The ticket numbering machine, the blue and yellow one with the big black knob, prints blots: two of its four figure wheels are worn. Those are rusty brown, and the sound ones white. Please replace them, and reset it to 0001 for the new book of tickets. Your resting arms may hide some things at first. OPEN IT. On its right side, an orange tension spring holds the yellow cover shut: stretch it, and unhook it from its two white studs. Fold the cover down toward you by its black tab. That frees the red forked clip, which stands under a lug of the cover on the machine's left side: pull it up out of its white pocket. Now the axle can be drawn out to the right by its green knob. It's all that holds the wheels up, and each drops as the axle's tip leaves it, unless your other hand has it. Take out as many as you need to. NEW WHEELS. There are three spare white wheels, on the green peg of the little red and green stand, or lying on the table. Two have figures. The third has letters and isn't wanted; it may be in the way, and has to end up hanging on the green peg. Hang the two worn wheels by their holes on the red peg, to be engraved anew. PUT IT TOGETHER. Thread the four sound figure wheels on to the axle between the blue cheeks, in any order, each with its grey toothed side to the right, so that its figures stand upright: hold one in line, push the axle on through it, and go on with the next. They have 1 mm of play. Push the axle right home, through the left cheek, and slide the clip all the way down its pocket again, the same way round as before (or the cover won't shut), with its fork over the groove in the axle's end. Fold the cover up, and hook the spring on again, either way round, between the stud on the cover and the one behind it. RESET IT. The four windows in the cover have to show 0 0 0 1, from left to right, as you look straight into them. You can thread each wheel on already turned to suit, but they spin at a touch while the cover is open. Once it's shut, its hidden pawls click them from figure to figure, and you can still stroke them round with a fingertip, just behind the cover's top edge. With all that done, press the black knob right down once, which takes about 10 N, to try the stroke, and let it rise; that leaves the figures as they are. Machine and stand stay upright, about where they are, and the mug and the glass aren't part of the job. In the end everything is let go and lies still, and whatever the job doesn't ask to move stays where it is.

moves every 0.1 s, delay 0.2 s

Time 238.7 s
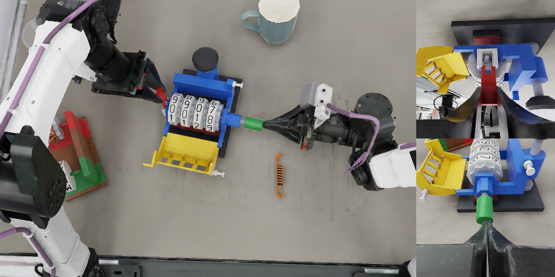C571 R513701323403506525525501597000 L462691334527596494525499597019

R499498500 L500503499
R499498500 L500503499
L500503499
L500503499
L500502499
L500502499
L500502499
L500502499
L500502499
R498499500 L500502499
R497499501 L500502499
R495500501 L500502499
R493499501 L500502499
R494500501 L500502499
R497500500 L500502499
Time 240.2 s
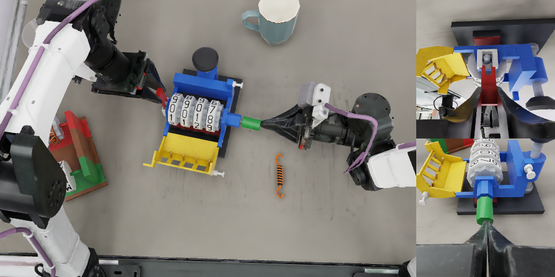C571 R511700324403505524524501597000 L462691334526596494525499597020

hold
hold
L501504500
L500508500
L500508500
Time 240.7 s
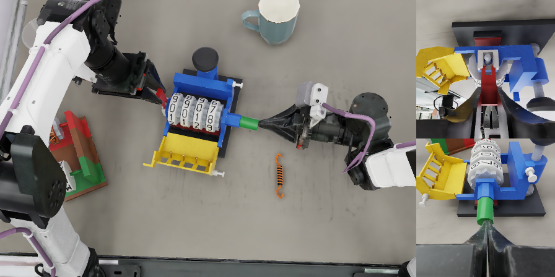C571 R511700324403505524524501597000 L462692334526596494525500597020

L500508500
L501508501
L500508500
L500508500
L500508501
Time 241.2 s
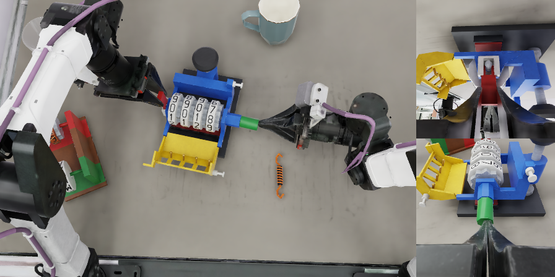C571 R511700324403505524524501597000 L462695334527596493525500597020

L500508501
L500506501
L500505500
L500504500
L500504500
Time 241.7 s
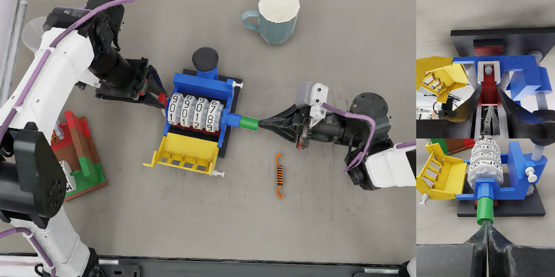C571 R511700324403505524524501597000 L462697334527596494525499597020

L500504500
L500504500
L500503500
L500503500
L500503500
L500503500
L500503500
L500503500
L500503500
L500503500
L500503500
L500503500
R513500497 L500503500500500500531
R527500494 L500503500500500500531
R527501492497503497528 L500486500500500500525
R526503489494506494528 L501467501
R519501487493506492521 L501457502
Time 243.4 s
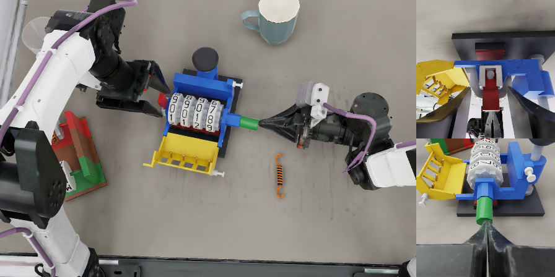C571 R514700324403505526526501597006 L462698333526596493525500597050

R515505487489510488500 L501454494505500499494
R513514487484513485500 L501457482508500500494
R512520484480516482500 L501465471515500500488
R512523484478517481500 L502467466522501499488
R514525487478518480500 L503473468528500499488
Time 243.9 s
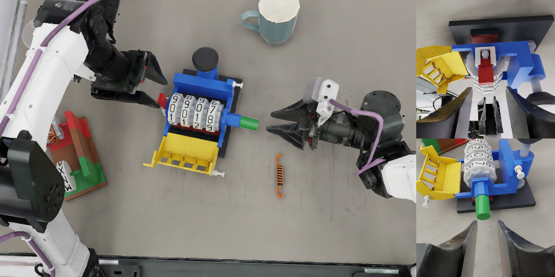C571 R515695322408516535536505593027 L462688331526596499526494596043

R515523490478519479500 L504478477532500498488
R515519492479520480500 L505482482533499498488
R516515491479520480500 L505483485533499498488
R517514490479520481500 L505482487534499498488
R517514490479521481500 L505482488534498498489
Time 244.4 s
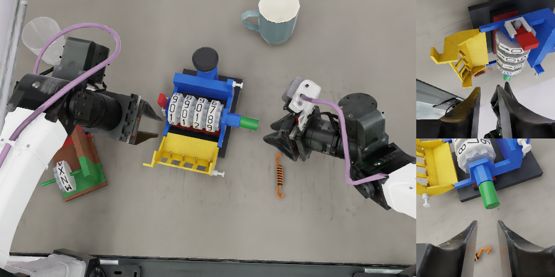C571 R515699318421542545554514583027 L462684313528592526529466589020

R518513490480520482500 L505488483529498498491
R518512489481520482500 L505492479524497498494
R519511491484517485500 L504494486517496498495
R518512491485515486500 L504501485511495498500
R519515491485514487500 L504507484507495498500
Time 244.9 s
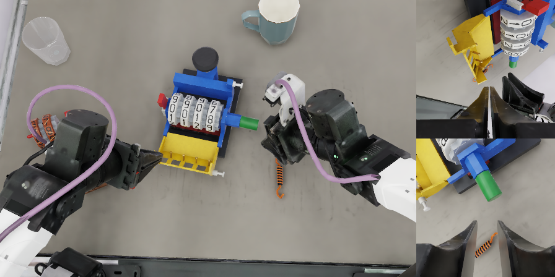C571 R514699316439563548571516568027 L464684300531580551531440574000

R517515490484514487500 L505514477505495498500
R515512491487511489500 L503509483504495498500
R515510491487512489500 L501514495504494497500
R515510490487513488500 L499522505504493498500
R515509490487513488500 L500531507502494499500
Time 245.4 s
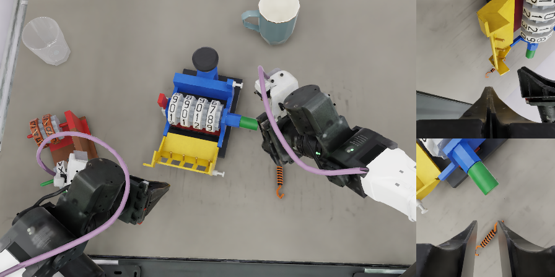C571 R516701314453575547581515557027 L466689290533577555531436570000

R515509490486513487500 L503530510504496498500
R517509489485514486500 L507524516507497495500
R517509489485514486500 L508521519507497494500
R518509487484516484500 L508509518507497495500
R519509485482517483500 L509494517507498495500
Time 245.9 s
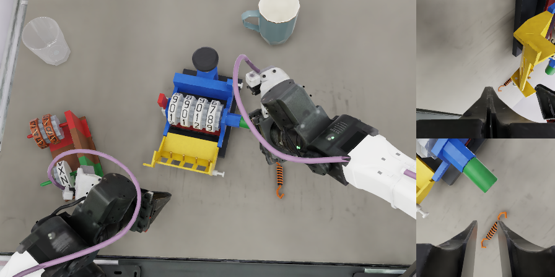C571 R515701313468585542589512545027 L464708289528580553531440574000

R520509484481519481500 L508485516507498494500
R522509483480520480500 L505485513506498495500
R524509480479520479500 L507487522505498496500
R525507479479520478500 L509487532504498497500
R526506478479520478500 L511484539504499497500
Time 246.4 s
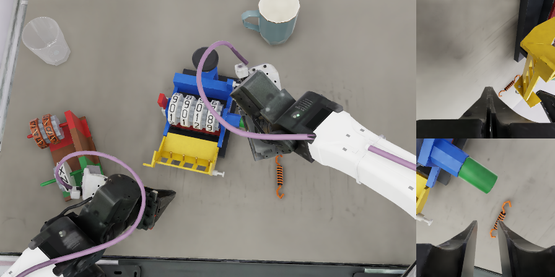C571 R513702311488594531596504527027 L466709292529578556529437572000

R527504477479520477500 L515475541505501497500
R528503476478520477500 L518457541508503495500
R528501476478520476500 L517448537509503494500
R528500478482515481500 L515450537508503495500
R528498479486511485500 L512458535505502496500
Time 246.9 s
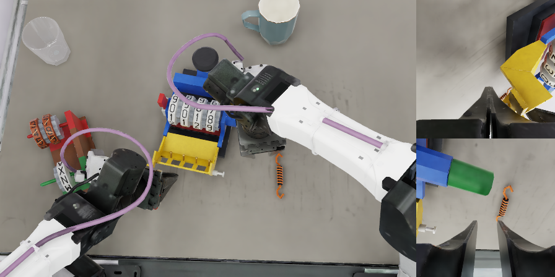C571 R512704309509599513599490508027 L468707302526579555528439575000

R528496481490507489500 L509471526503502498500
R524495485492505491500 L509479523502502498500
R521495488493503493500 L508483520503502499500
R520496490494503494500 L508482524503502498500
R518496491495502494500 L507480525505501498500
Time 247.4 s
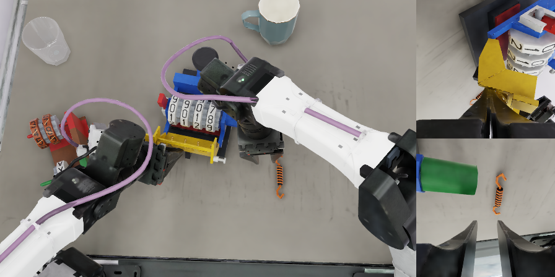C571 R515704306518598504598482501027 L471701310528579555528439574000

R514497492496502496500 L506479524506501497500
R511497495497501497500 L506481522506500497500
R508498497 L506484522506500497500
R505499498 L506487522506500498500
R502499499 L506489522506500498500
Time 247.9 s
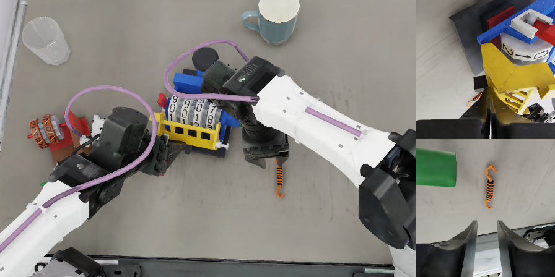C571 R518703304522598500598478501027 L472700314529579554528440575000

L505490521506500498500
L504492516504500499500
L502493512
L501494508
L501494507
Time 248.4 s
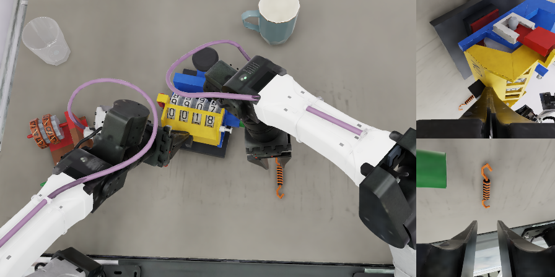C571 R519703303523597499597477501027 L473699318530577557526436572000

L501494507
L501494507
L501495507
L501495507
L501494507503500499500
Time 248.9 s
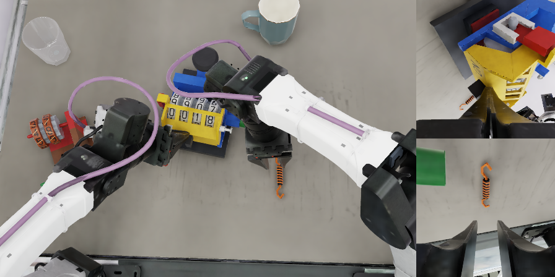C571 R519703303523597499597477501027 L473699318530578556528437573000

L501494507503500499500
L501495507503500499500
L501494507503500499500
L501495507503499499500
L501495507503499499500
L501495507503499499500
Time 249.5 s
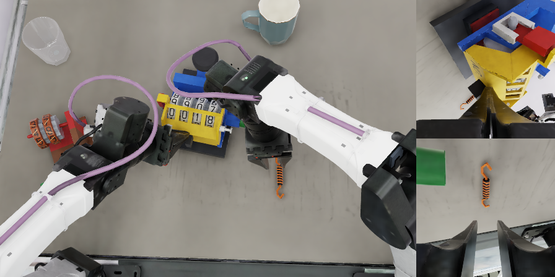C571 R519703303523597499597477501027 L473699318530578555528437573000

R501508499501505506495 L498485498503499499500
R504515498501510512495 L496476489503499499500
R505519498502513517493 L485466487503499499500
R500517503503515520493 L475458487503499499500
R492514507505514519493 L473463490
R488514507505513518493 L469470491
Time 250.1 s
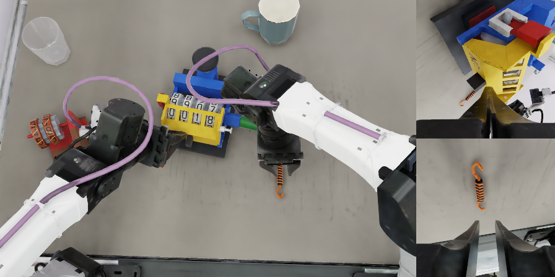C571 R524708300513599497599486492019 L470692317530575559526434571000

R489516506504513518493 L470476489496503501500
R491515505503513517494 L470476490496504500500
R492515506503511515495 L482480489498505499500
R490514508503509513495 L495488486498507499500
R489515507503506509495 L505494484498507499500
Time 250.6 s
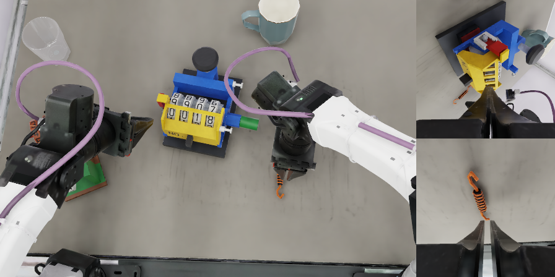C571 R525714300496600500598504479006 L456682320525575561523434572000

R490515507502504506500 L506494487499506498500
R491510507502503504500 L505492490500504498500
R492507506501503503500 L505492492501503498500
R494506503500503502500 L504492494
R496506501499503501500 L503494496
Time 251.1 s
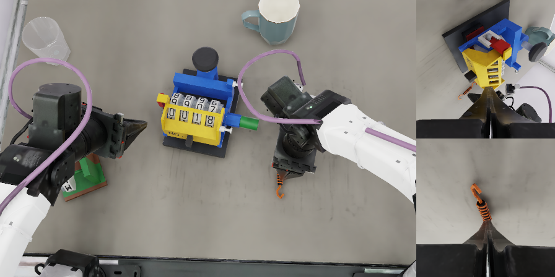C571 R523717301489599504597511476000 L456682317528577557526436572000

R500506500498503501500 L502498498
R503505500498503501500
R506505500
R507504501
R504502501
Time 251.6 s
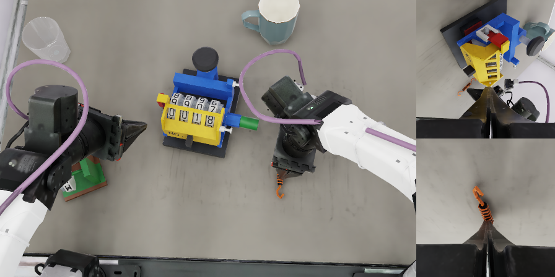C571 R524718301489599503596512474000 L456680316530576558526435571000

hold
hold
hold
R499494501
R500488501
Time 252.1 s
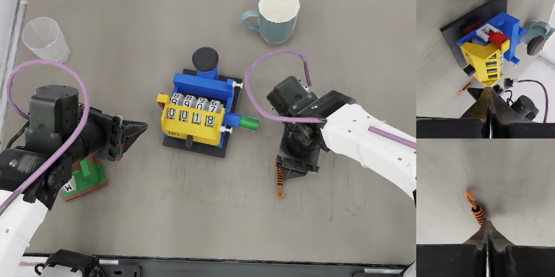C571 R525719301489599502596512473000 L457680316530576558526435571000

R501483501501497503528
R503480501501495504528
R502480502501494505523
R502482502501493505500
R502485501501492505500
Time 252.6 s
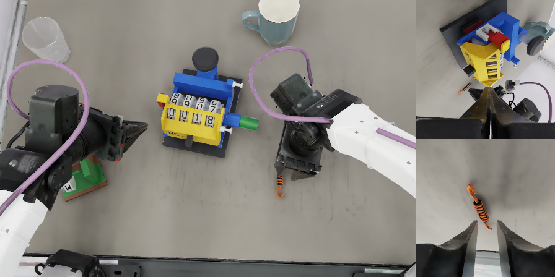C571 R526715302485599504596515475027 L457680316530576558526435571000

R501486501501492506500
R501485502501492506500
R502486501501492506500
R501490500501493504500
R500493499500495503500
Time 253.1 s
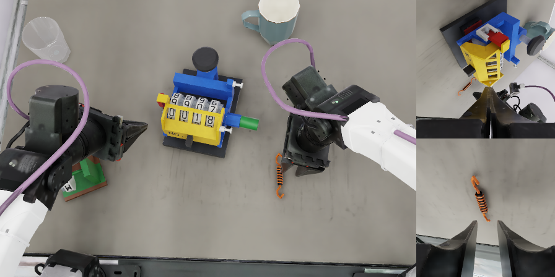C571 R527711302479598504596522481027 L457680316530576558526435571000

R499495499500496501500
R499497499500497501500
R499497499
R499497500
R499497500
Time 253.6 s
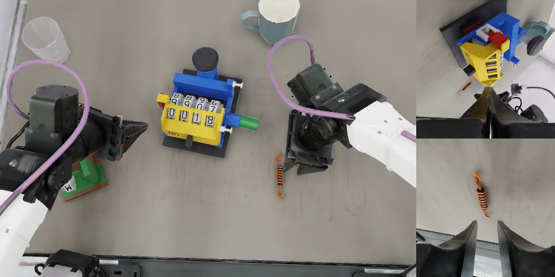C571 R527710302476597504596524484027 L457680316530576558526435571000

R499497500
R499497501
R499497502
R498497502
R498498503
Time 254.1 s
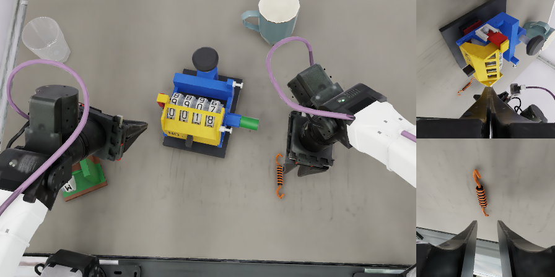C571 R527709301476597503596524485027 L457680316530576558526435571000

R498498503
R499499502
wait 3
R495506500499504496495
R490511500498507492495
R486517500498511488493
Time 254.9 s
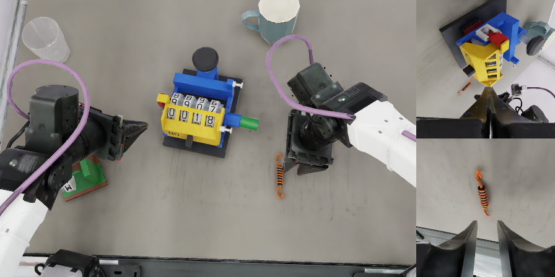C571 R527709302476597504596524486027 L457680316530576558526435571000

R485524498496513485493
R493524497495512486493
R500518498496510489493
R505512499498507493493
R504509499499505494494
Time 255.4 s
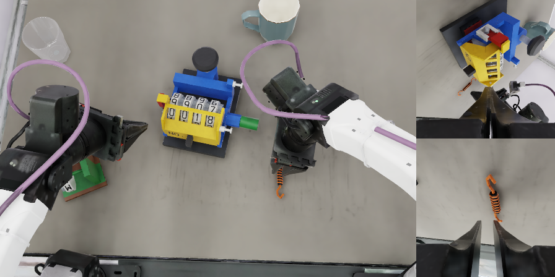C571 R521712302485599503596516478015 L457680316530576558526435571000

R505514499498504495495
R504520499498503495495
R504523498498502496495
R503525497498502496500
R504524497499501497500
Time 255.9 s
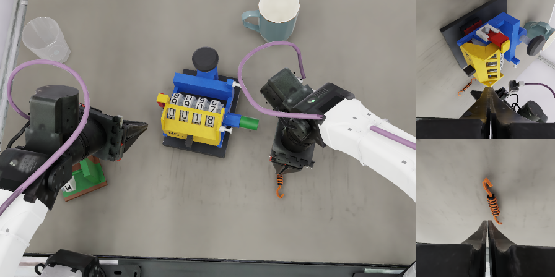C571 R521713303487599503596513475000 L457680316530576558526435571000

R505522495498501496500
R506519495498501496500
R506517495498501496500
R506516494498501496500
R506516494497501496500
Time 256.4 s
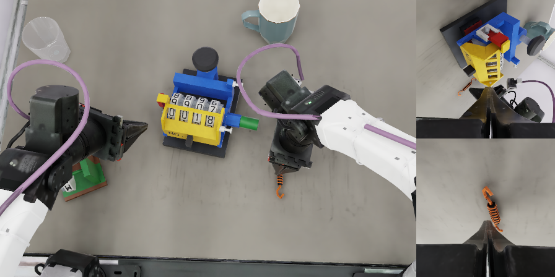C571 R521716303487599504596514474000 L457680316530576558526435571000

R506515493497501496500
R508513494497501497500
R509508495
R511504497
R513504496
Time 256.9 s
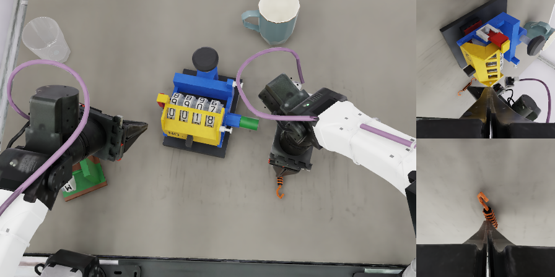C571 R522718303489599503596512474000 L457680316530576558526435571000

R512504496
R512504496
R512504496499499497500
R511504496499499497500
R511504496499499496500
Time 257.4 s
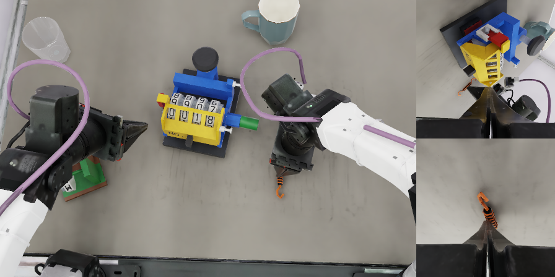C571 R522718303487599504595514473000 L457680316530576558526435571000

R511504496499499496500
R511504496499499496500
R511504496499499496500
R510504496499499496500
R509504496499499496500
